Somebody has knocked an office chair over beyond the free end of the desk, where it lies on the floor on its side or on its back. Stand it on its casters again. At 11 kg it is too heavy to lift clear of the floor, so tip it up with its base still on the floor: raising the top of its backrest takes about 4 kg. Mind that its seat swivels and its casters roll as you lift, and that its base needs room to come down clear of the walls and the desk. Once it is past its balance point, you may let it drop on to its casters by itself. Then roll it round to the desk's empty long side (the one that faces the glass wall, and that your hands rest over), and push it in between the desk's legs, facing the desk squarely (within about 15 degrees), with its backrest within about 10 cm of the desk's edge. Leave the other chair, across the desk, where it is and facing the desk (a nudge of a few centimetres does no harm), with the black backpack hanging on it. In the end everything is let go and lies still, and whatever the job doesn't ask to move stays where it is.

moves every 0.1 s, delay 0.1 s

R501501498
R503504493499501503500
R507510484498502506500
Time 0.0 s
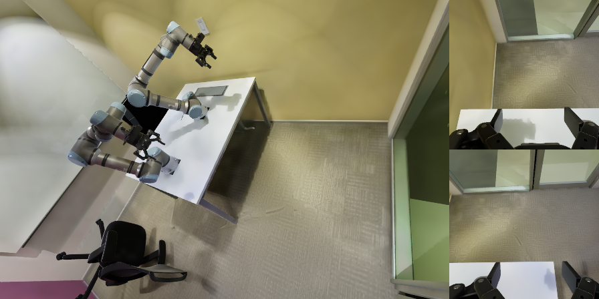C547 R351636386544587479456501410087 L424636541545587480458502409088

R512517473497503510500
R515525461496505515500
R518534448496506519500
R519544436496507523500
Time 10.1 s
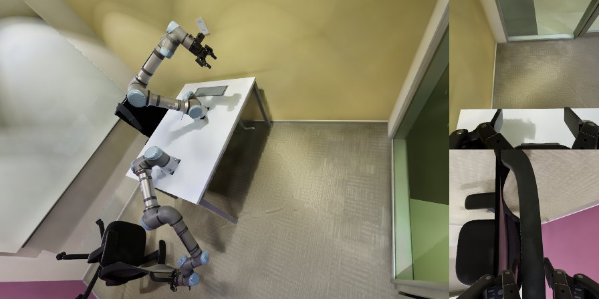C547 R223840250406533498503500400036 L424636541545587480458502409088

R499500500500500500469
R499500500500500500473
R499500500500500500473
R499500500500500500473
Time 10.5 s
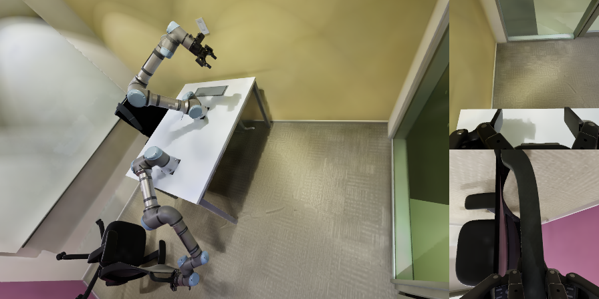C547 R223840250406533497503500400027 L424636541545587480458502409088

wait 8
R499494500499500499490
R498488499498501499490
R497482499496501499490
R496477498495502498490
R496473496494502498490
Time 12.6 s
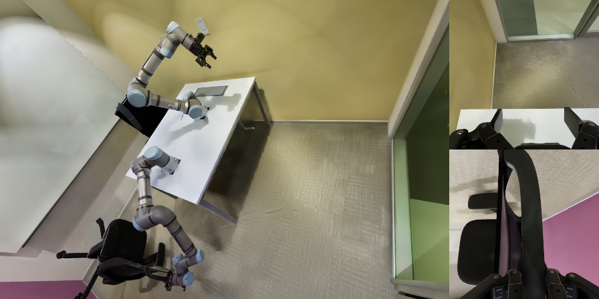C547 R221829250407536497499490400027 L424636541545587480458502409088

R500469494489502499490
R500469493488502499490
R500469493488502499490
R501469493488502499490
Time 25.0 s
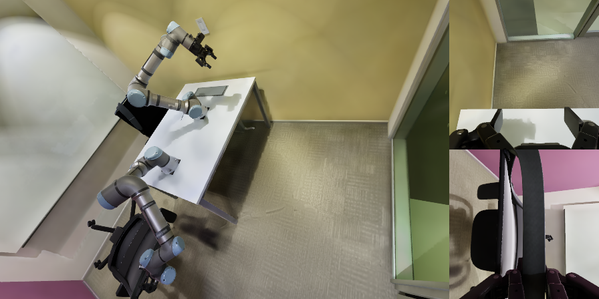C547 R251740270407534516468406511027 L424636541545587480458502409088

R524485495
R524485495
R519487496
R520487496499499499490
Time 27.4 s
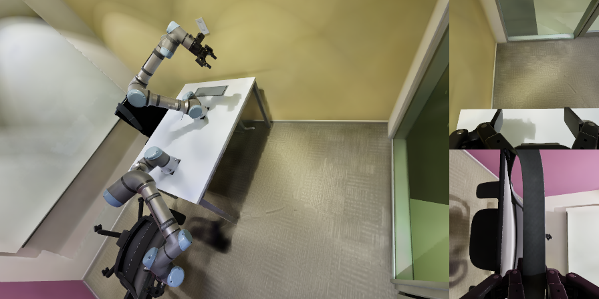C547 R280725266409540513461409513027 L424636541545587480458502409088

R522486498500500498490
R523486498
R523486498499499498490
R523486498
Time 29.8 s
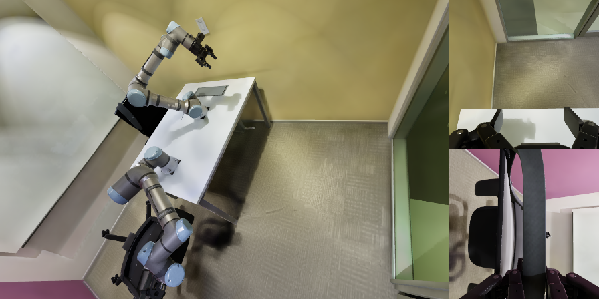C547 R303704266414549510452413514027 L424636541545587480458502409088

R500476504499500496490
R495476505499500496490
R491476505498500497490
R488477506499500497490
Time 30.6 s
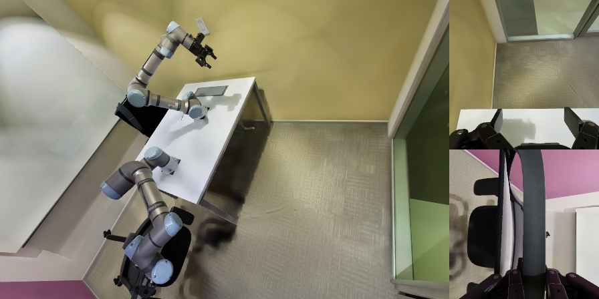C547 R300694268416554509448416515027 L424636541545587480458502409088

R494487503
R497492502
R499494501
R500496501
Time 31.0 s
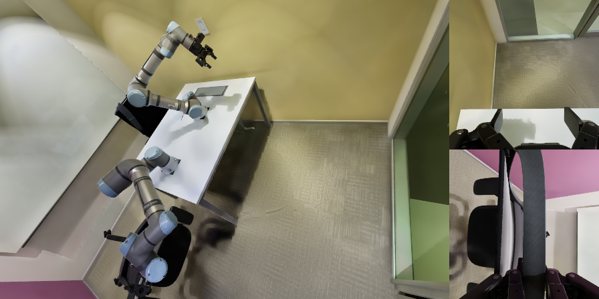C547 R298692269417555509446417515027 L424636541545587480458502409088

R501496500
R501497500
R501497500
R501497500
R501497500
R501497500
R501497500
R501497500
R501497500
R496493501
R491490503498501499490
R487487504497501499490
R483485505497502499490
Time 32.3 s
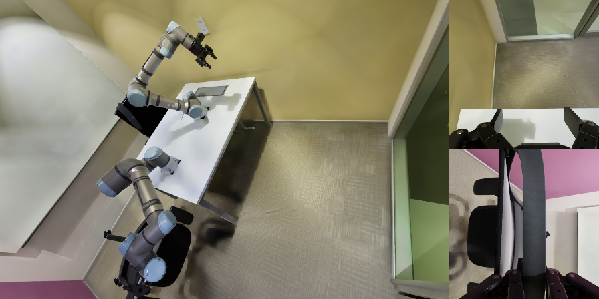C547 R298691269417556509446417516027 L424636541545587480458502409088

R482484505496502499490
R481483505496502498490
R480483505496502498490
R480483505496502498490
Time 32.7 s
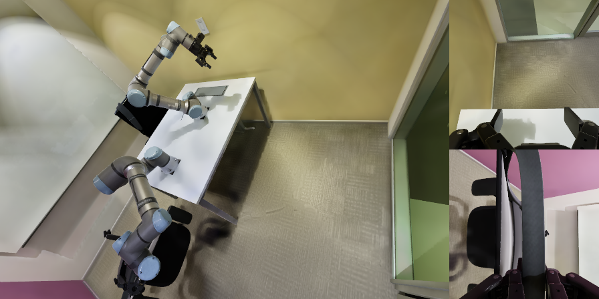C547 R293688270418556509446418518027 L424636541545587480458502409088

R485486503497502499490
R485486504498501498490
R484487504
R483486505498501498490
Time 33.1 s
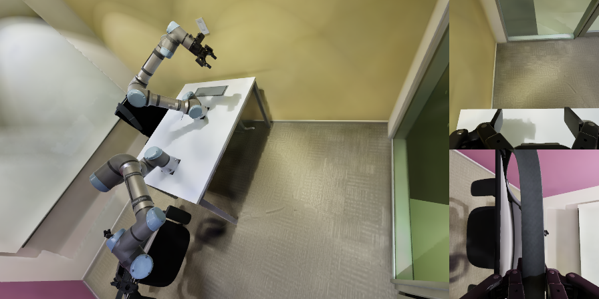C547 R289685271419558509445419521027 L424636541545587480458502409088

R481486505498500498490
R480485506498500497490
R480485506498500497490
R480485506498500497490
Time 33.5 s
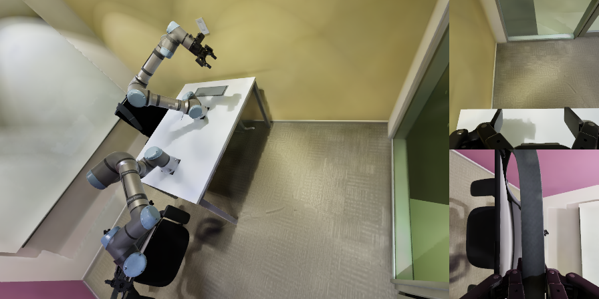C547 R285682273420559509444420522027 L424636541545587480458502409088

R480485505498500497490
R485488504
R484488504
R484488504499500498490
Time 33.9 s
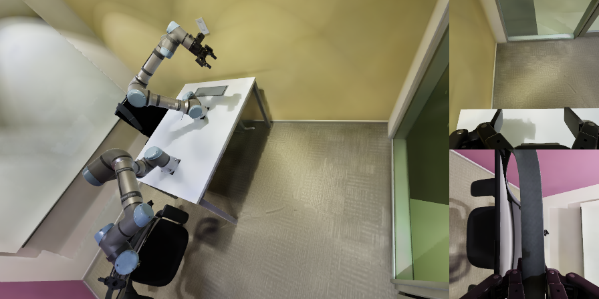C547 R280679274421561508442422523027 L424636541545587480458502409088

R482487505
R481487505499500497490
R480487506499500497490
R480487506498500497490
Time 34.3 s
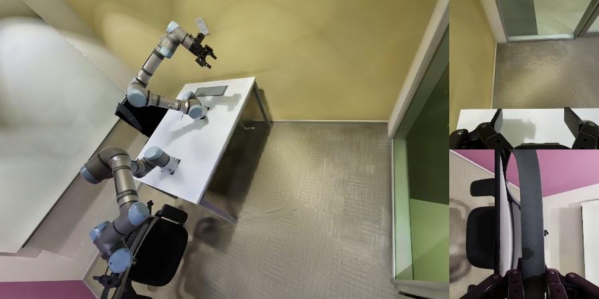C547 R276677275422562508441423523027 L424636541545587480458502409088

R480487506498500497490
R479487506498500497490
R484489504
R484489504
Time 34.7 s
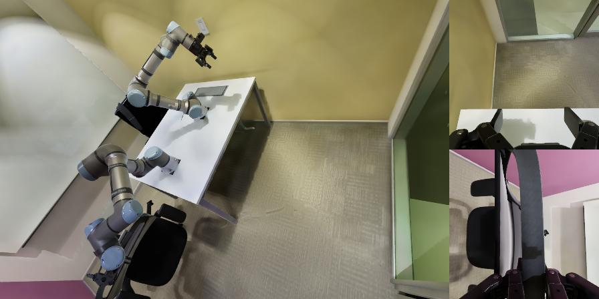C547 R271675277423564508439424524027 L424636541545587480458502409088

R483489504499500498490
R482489505499500497490
R480488505499500497490
R480488506499500497490
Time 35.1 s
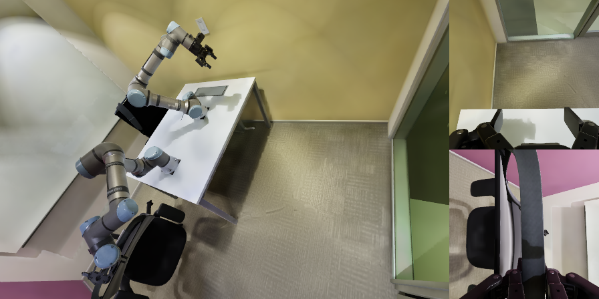C547 R267672278424565507438425524027 L424636541545587480458502409088

R479488506499500497490
R479488506499500497490
R479488506498500497490
R484490505
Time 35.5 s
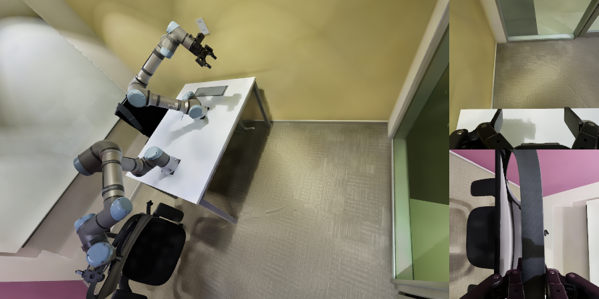C547 R261670280426567507436427525027 L424636541545587480458502409088

R484491505
R484491505499500498490
R482490505499500497490
R480490505499500497490
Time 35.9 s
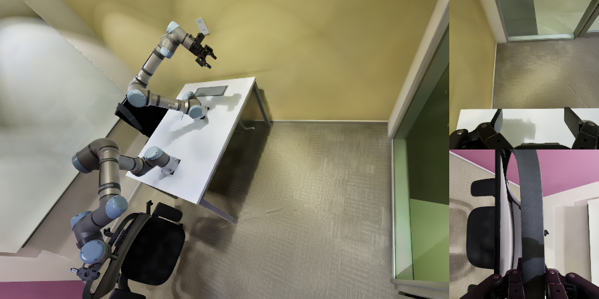C547 R257668281427568507435428525027 L424636541545587480458502409088

R479489506499500497490
R479489506499500497490
R479489506498500497490
R479489506498500497490
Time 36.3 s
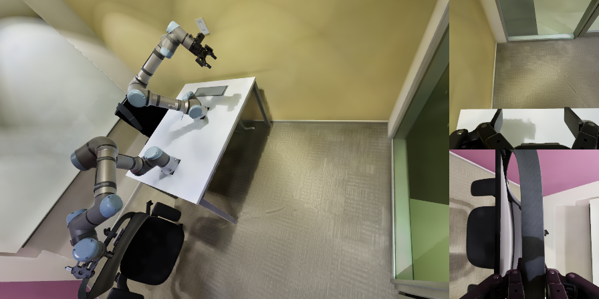C547 R252666282429570506434430526027 L424636541545587480458502409088

R484492505
R484492505
R483492505499500498490
R482491505499500497490
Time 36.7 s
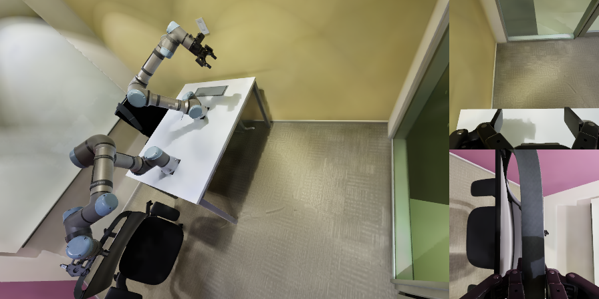C547 R248664284430571506432431526027 L424636541545587480458502409088

R480491506499500497490
R479491506499500497490
R479491506499500497490
R478491506499500497490
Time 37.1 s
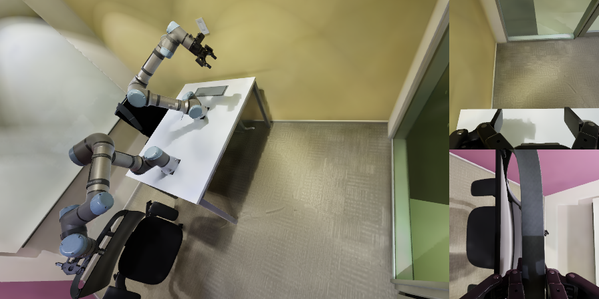C547 R243662285431572506431433527027 L424636541545587480458502409088

R478491506499500497490
R483493505
R483493505
R483493505499500498490
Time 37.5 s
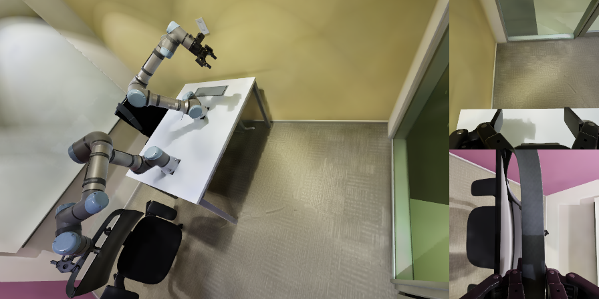C547 R238660287433574505430434527027 L424636541545587480458502409088

R481493505498500497490
R480493506498500497490
R479493506498500497490
R478493506498500497490
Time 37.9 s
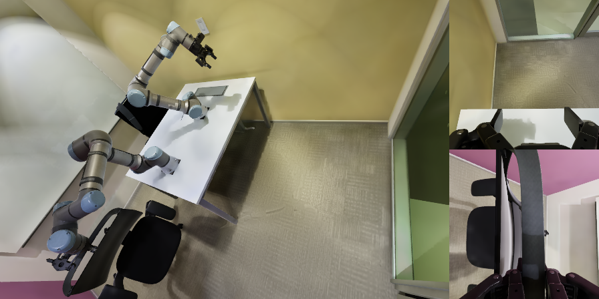C547 R233659288434575505429436527027 L424636541545587480458502409088

R478493506499500497490
R478493506499500497490
R483495505
R483495505499500498514
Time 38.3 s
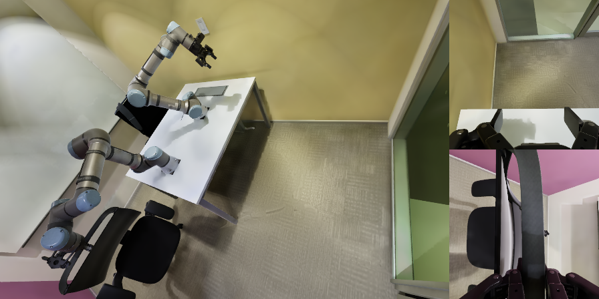C547 R228657290436577504427438528027 L424636541545587480458502409088

R483495505499500498505
R481495506499500497505
R479495506499500497505
R478495506499500497505
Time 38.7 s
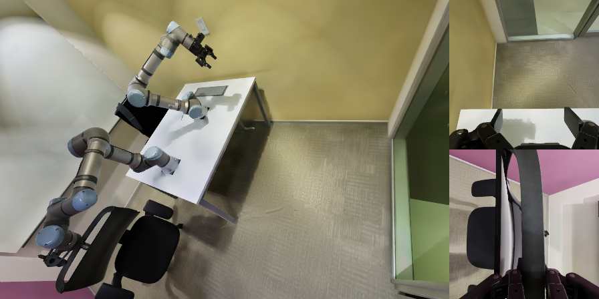C547 R223656291437578503426439529031 L424636541545587480458502409088

R478496507
R478496507500500497500
R478496507500500497500
R483497506
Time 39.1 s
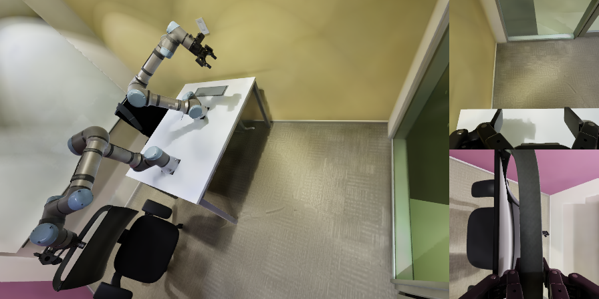C547 R218654293439579503425441529032 L424636541545587480458502409088

R483498506
R482498506499500497500
R481498506
R479497506499500497500
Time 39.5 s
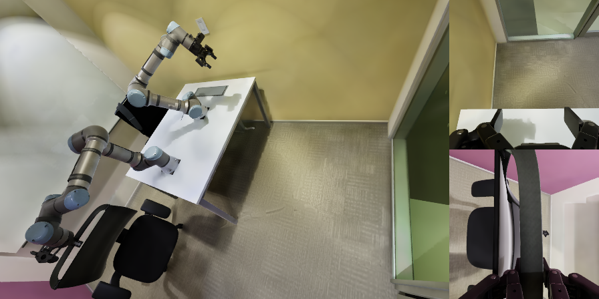C547 R213653294440580502424442529032 L424636541545587480458502409088

R478497506499500497500
R478497507499500497500
R478497507500500497500
R478497507500500497500
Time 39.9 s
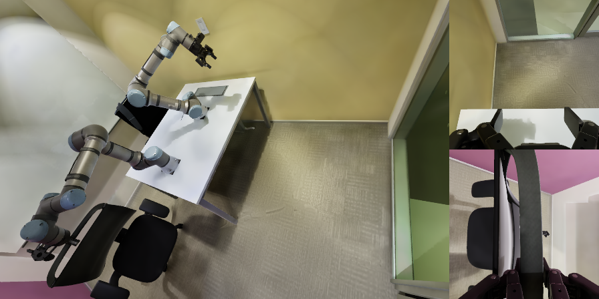C547 R208652296442581501423444530032 L424636541545587480458502409088

R483498505
R483498505500500497500
R483498505
R481498505499500497500
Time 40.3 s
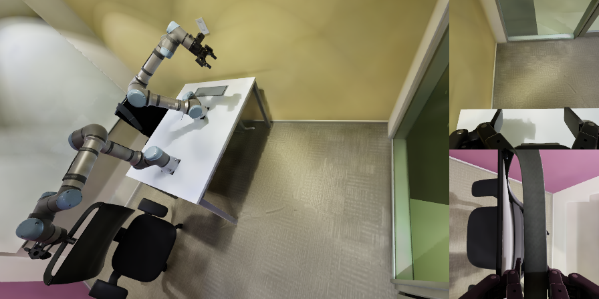C547 R203651298443582502422445530032 L424636541545587480458502409088

R480498506499500497500
R479498506499500497500
R478498506499500497500
R478498506499500497500
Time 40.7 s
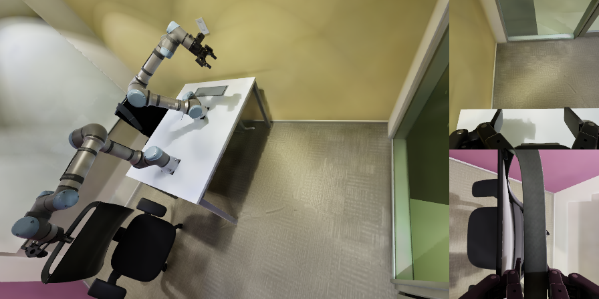C547 R198650299445583501421447530032 L424636541545587480458502409088

R478498506499500497500
R483499505
R484499504
R485499504500500497500
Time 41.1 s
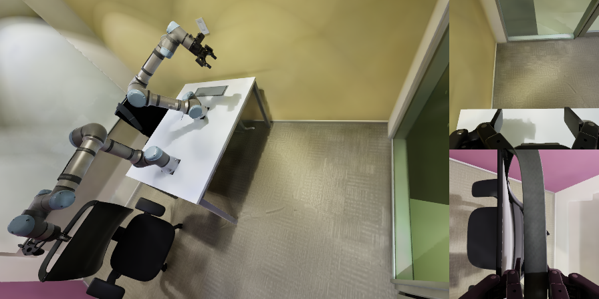C547 R193649301447585500420449531032 L424636541545587480458502409088

R486499504
R486499503
R487500503500500498500
R488501502
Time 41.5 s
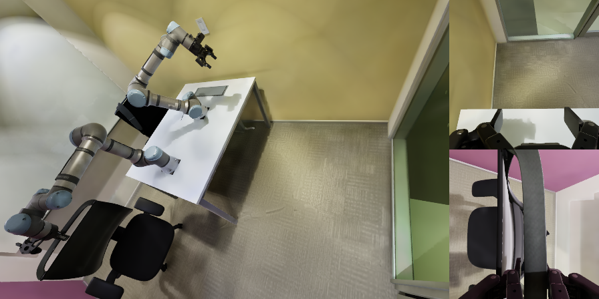C547 R189649302448585500419450531032 L424636541545587480458502409088

R489501502499499498500
R490501501
R492502501
R493502501
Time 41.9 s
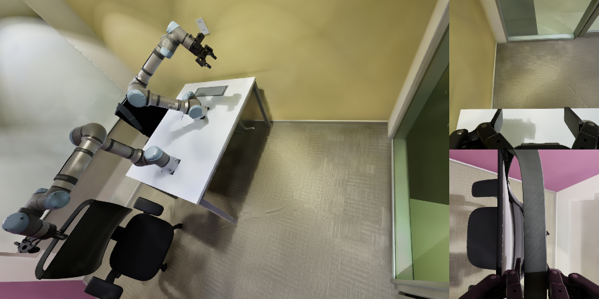C547 R186648303449586500418451531032 L424636541545587480458502409088

R494502501500500498500
R494502501
R495502501
R495502501
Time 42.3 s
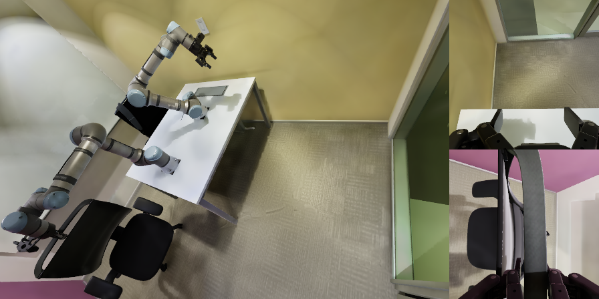C547 R184648304449586499418452531032 L424636541545587480458502409088

R496502500
R497502500
R497502500
R497502499
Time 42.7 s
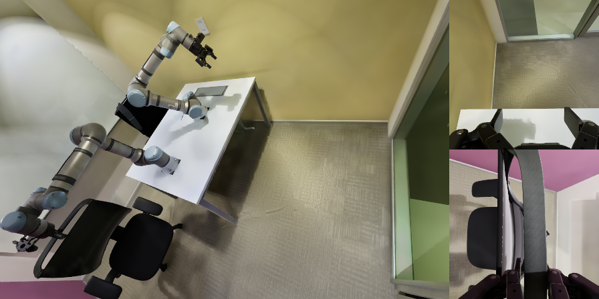C547 R183648304450586499418452531032 L424636541545587480458502409088

R497502499
R498502499500500498500
R498502499
R498502499
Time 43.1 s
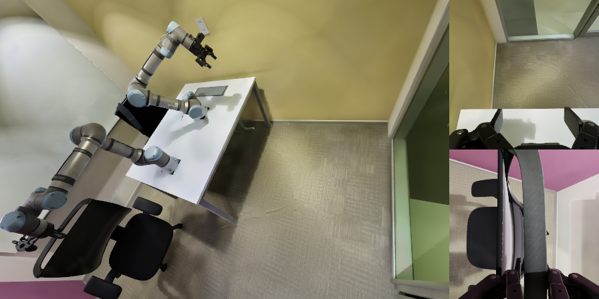C547 R182648304450587499418453531032 L424636541545587480458502409088

R498502499
R497503499
R497503499
R498503499
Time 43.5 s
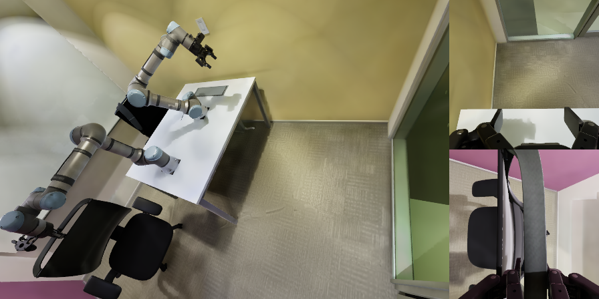C547 R181648305451587499417453531032 L424636541545587480458502409088

R500503498
R501503498
R501503498
R501503498
R501503498
R501502499
R501502499
R501502499
R501502499
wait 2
